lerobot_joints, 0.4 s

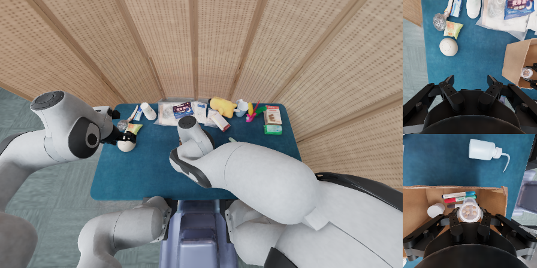R joints 16 4 25 -143 4 140 75, 325 49 124, -13 -2 -99, -98 -14 13, 53. L joints 11 -37 9 -154 6 117 -39, 322 367 290, 0 0 -100, 15 -99 0, 85. Camera 154 -3 865, 37 1 -93, 4 -100 1
{"right_j1.pos": 15.5, "right_j2.pos": 3.5, "right_j3.pos": 25.4, "right_j4.pos": -143.3, "right_j5.pos": 4.0, "right_j6.pos": 140.1, "right_j7.pos": 75.0, "right_grip.pos": 62, "left_j1.pos": 10.8, "left_j2.pos": -37.1, "left_j3.pos": 8.6, "left_j4.pos": -154.4, "left_j5.pos": 5.9, "left_j6.pos": 117.4, "left_j7.pos": -38.8, "left_grip.pos": 100}

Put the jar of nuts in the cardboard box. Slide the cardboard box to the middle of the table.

{"right_j1.pos": 15.4, "right_j2.pos": 1.7, "right_j3.pos": 25.5, "right_j4.pos": -142.5, "right_j5.pos": 5.0, "right_j6.pos": 137.7, "right_j7.pos": 74.3, "right_grip.pos": 74, "left_j1.pos": 10.8, "left_j2.pos": -37.4, "left_j3.pos": 8.5, "left_j4.pos": -154.7, "left_j5.pos": 5.9, "left_j6.pos": 117.6, "left_j7.pos": -38.8, "left_grip.pos": 100}
